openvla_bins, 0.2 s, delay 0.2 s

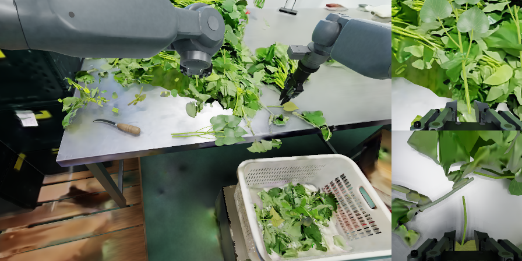R 360 -124 793, -12 54 83, 3 -84 55, 26. L 0 -183 642, -1 -1 100, 100 9 1, 24. Camera 556, 7 -62 -78

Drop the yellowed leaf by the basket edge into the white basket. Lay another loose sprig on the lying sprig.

128 128 128 128 128 128 65 129 126 130 127 125 123 63
